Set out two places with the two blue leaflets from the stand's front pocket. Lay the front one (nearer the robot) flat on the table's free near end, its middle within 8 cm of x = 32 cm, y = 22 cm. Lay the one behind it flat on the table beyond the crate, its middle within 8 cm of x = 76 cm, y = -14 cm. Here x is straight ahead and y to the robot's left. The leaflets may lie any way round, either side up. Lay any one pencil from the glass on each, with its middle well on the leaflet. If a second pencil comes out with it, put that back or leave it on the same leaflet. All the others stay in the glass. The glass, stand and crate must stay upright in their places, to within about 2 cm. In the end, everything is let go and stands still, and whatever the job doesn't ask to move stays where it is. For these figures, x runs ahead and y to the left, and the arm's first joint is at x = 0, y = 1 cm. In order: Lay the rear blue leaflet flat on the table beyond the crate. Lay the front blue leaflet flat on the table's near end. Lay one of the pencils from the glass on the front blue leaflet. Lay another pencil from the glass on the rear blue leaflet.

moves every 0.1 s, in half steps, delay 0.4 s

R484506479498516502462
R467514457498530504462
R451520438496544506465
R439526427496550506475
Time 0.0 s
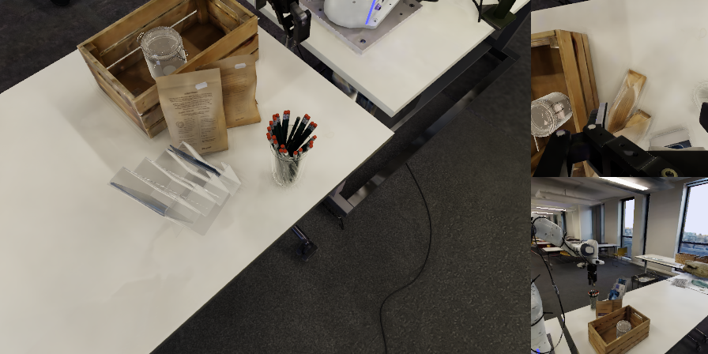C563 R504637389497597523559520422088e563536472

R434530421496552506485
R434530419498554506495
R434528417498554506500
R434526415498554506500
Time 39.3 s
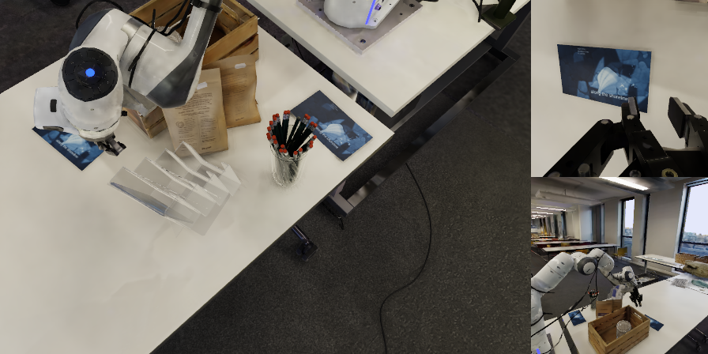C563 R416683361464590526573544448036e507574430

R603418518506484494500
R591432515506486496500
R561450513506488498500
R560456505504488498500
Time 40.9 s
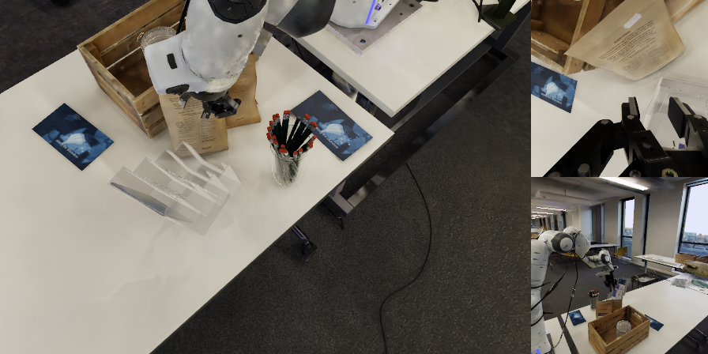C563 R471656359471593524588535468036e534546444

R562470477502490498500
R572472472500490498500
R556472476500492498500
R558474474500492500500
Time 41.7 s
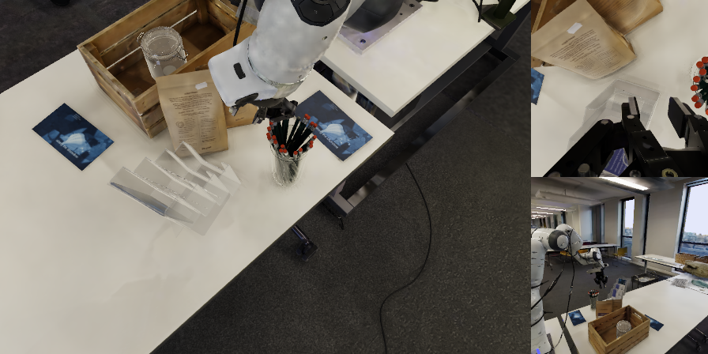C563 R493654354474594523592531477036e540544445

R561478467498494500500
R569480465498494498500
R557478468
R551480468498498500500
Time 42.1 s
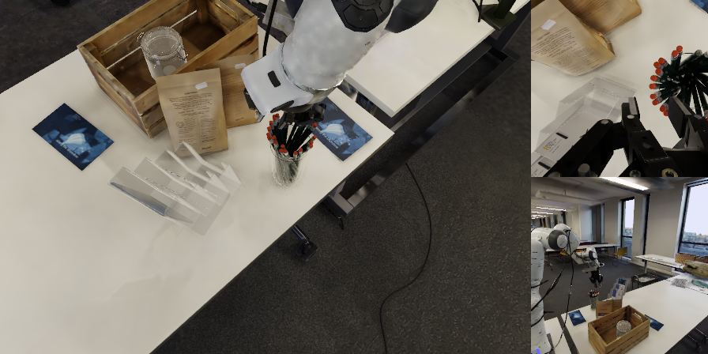C563 R504654351475594522594529482036e542544444

R541480469
R535480469498500502500
R528480470498500500500
R522480470
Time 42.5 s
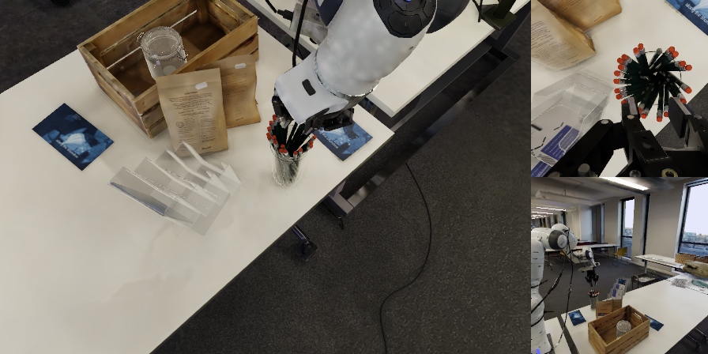C563 R516654348477595521596527487036e544544444

R516480469
R512480469498500502500
R512480469
R513480467
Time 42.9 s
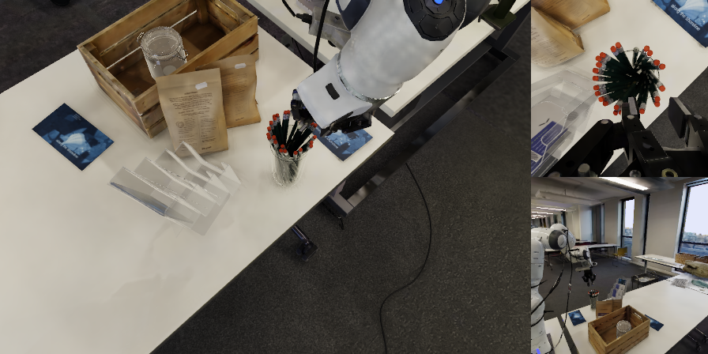C563 R522654347477595521596526489036e546544443

R513480467498502500500
R506480468
R500482470
R496482470
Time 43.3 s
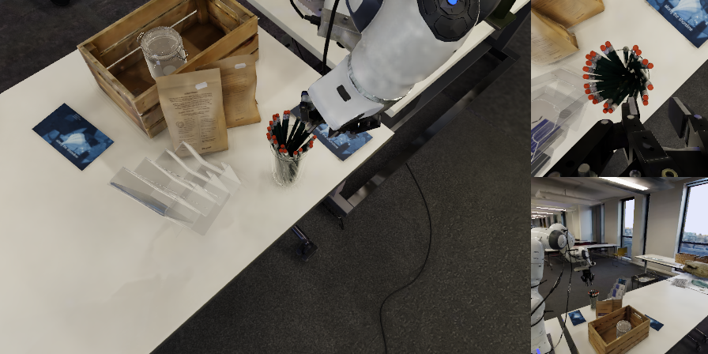C563 R525654346477595521596526490036e546543443

R494482471
R494482471
R494482471
R496484472
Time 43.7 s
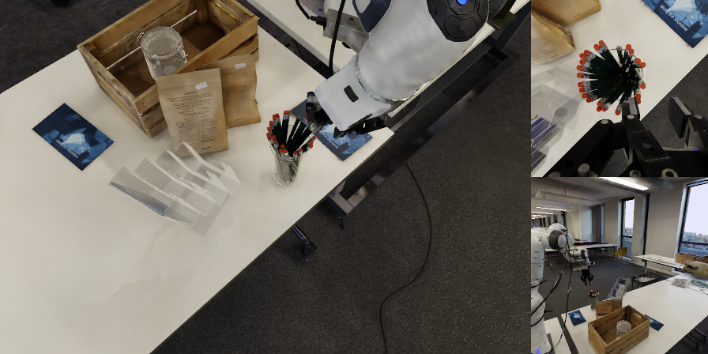C563 R527654346477595521596525491036e547544443

R496490476
R495496484
R495500492
R496500498
hold
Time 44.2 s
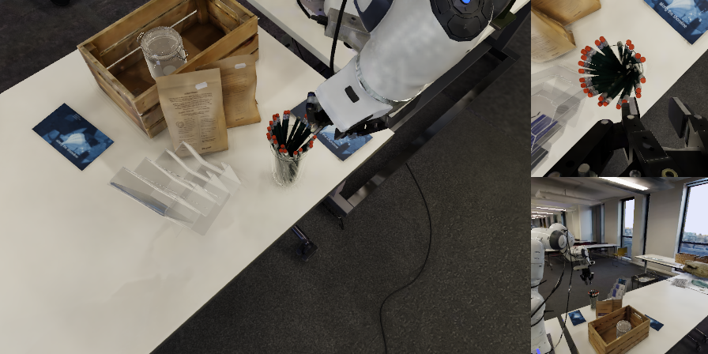C563 R527652344477595520596525489036e546544442

hold
R498498502
R498498504
R496498504
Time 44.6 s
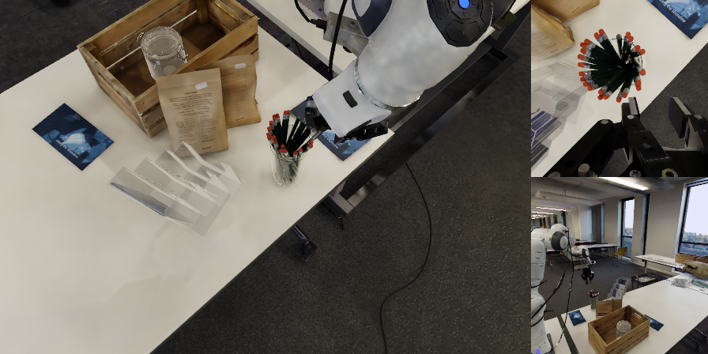C563 R526652342478595520596525488036e545545441

R496498504
R496498504
R498498504
R498498504
hold
R496518526
R493536544498502500500
R492546556
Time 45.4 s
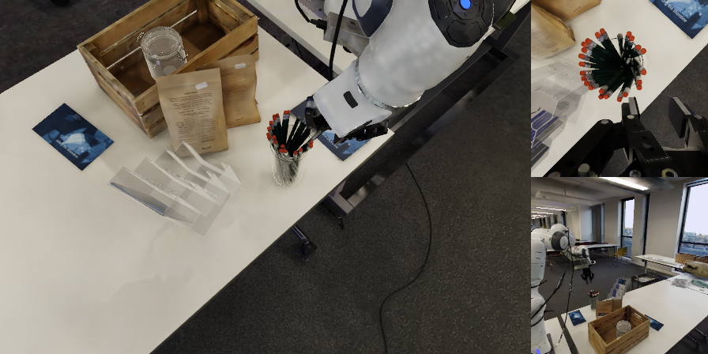C563 R526652342477595520596525489036e546545441

R492540548
R493538538494502500500
R494534526494500500500
R494532520494500500500
R495526514494500500500
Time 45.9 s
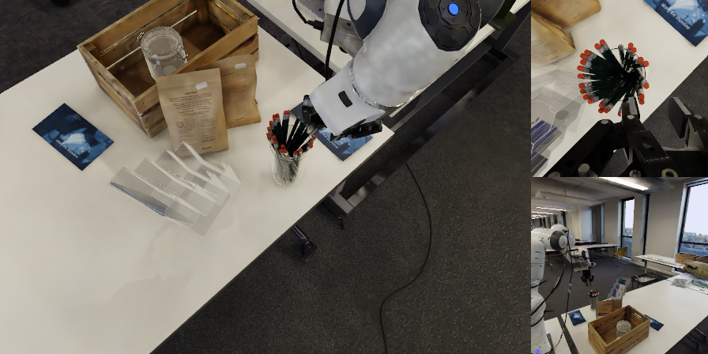C563 R525657348477595522596526489036e546544442

R493524508
R494520506
R494520504
R494522502
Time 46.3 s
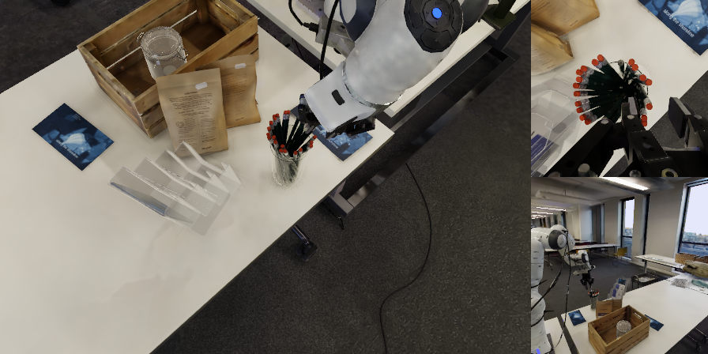C563 R525662351477595522596525488036e546543443

R494522502
R494522500
R496518498
R498514496
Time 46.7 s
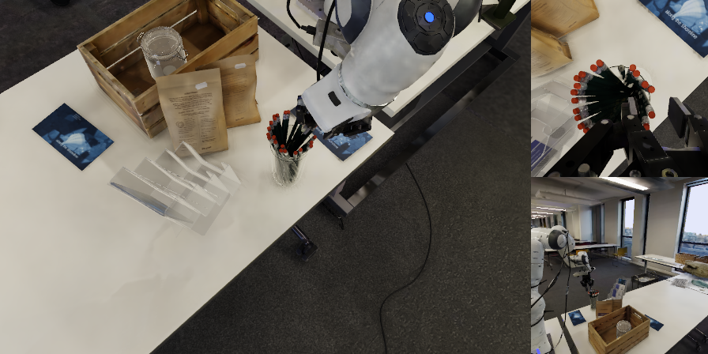C563 R524664352477595521596526488036e546543443

R498512494
R498510494
R498510494
R500506496
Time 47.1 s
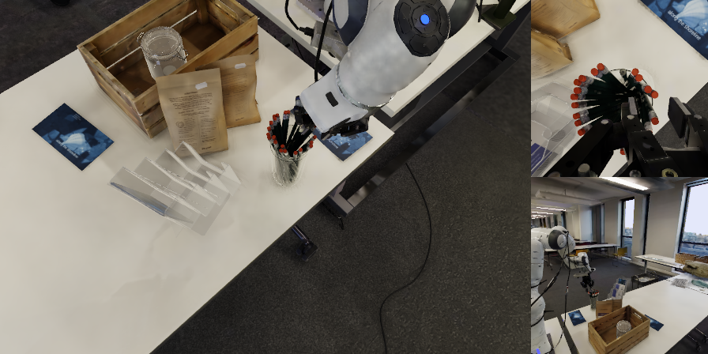C563 R523666353477595521596526488036e546543443

R502504496
R504502498
R504502498
hold
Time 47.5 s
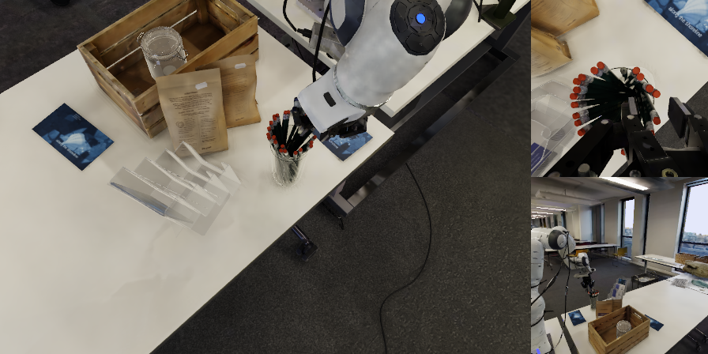C563 R523667353477595519596526487036e545544443

hold
hold
hold
R498500500500500500464
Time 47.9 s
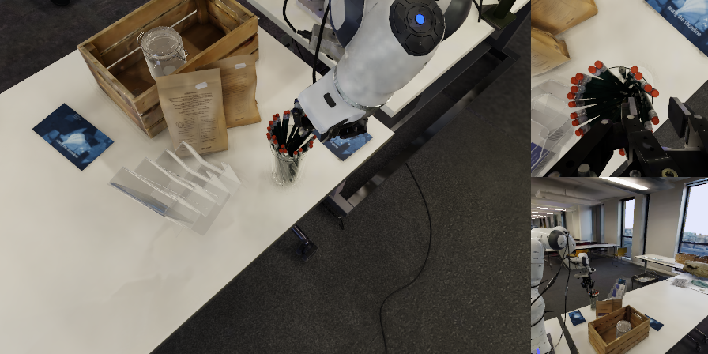C563 R523667352478596519596525487036e545544443

R500498498500500500464
R500500498500500500467
R500500498500500500477
R500500498500500500487
R500500498500500500494
